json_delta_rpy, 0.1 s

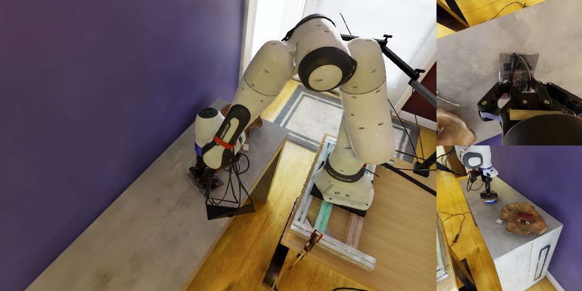R 469 209 65, 0 15 -99, 43 89 14, 49. Camera 135 698 1032, 30 -54 -79, -88 -48 0

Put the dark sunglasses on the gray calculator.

{"arm": {"grip": 0.17}}
